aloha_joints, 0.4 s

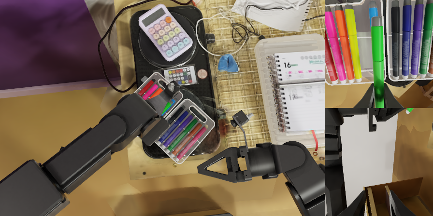R joints -36 19 20 -112 -111 -53 68, 395 -24 217, -1 97 -25, 0 -25 -97, 29. L joints 89 -25 -101 79 93 2 -72, 519 82 120, 4 -10 -99, -79 -62 3, 11. Camera 385 66 899, 21 -3 -98, -12 -99 0
[1.553, -0.432, -1.766, 1.383, 1.632, 0.040, -1.261, 0.11, -0.623, 0.337, 0.351, -1.961, -1.933, -0.919, 1.190, 0.29]

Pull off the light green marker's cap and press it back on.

[1.554, -0.400, -1.820, 1.319, 1.633, 0.039, -1.234, 0.06, -0.623, 0.337, 0.355, -1.961, -1.933, -0.918, 1.185, 0.30]
